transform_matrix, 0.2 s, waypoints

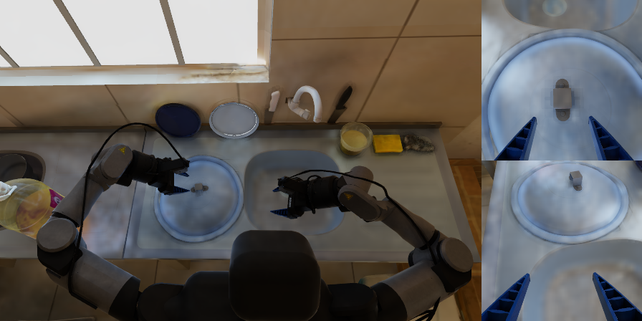R 343 -66 256, 10 74 -67, 99 -13 0, 68. L 415 244 236, 8 -61 -79, -99 -14 0, 54. Camera -1 0 1213, 46 5 -89, 2 -100 -4
right matrix: 0.091 0.991 0.099 0.343 0.664 -0.134 0.736 -0.066 0.742 -0.001 -0.670 0.256; gripper: 0.068
left matrix: 0.111 -0.990 0.083 0.415 -0.780 -0.139 -0.610 0.244 0.616 0.003 -0.788 0.236; gripper: 0.054

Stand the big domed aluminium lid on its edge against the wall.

right matrix: 0.092 0.991 0.099 0.342 0.664 -0.135 0.736 -0.066 0.742 -0.002 -0.670 0.256; gripper: 0.069
left matrix: 0.117 -0.989 0.090 0.417 -0.779 -0.147 -0.610 0.234 0.616 0.001 -0.787 0.219; gripper: 0.049
